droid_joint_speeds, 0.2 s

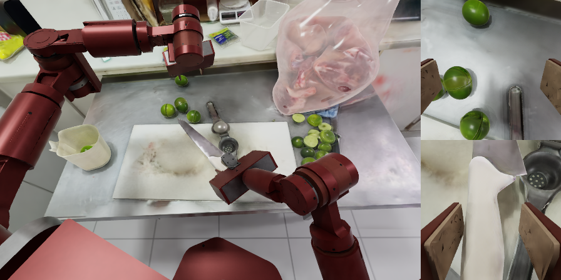R joints 144 -115 -125 -82 18 90 -10, 387 136 91, 31 55 -77, 87 -50 0, 39. L joints -15 67 7 -82 -64 90 -102, 646 375 159, 37 33 -87, 66 -75 0, 71. Base. Head 25 58. Camera 173 34 611, 46 30 -84, 42 -90 -9

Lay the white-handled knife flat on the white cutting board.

[0.36, -0.08, -0.55, 0.60, 0.34, -0.50, 0.38, 1.00, 0.00, 0.00, 0.00, 0.00, 0.00, 0.00, 0.00, 0.04, 0.000, 0.000, 0.00, 0.00, 0.00]
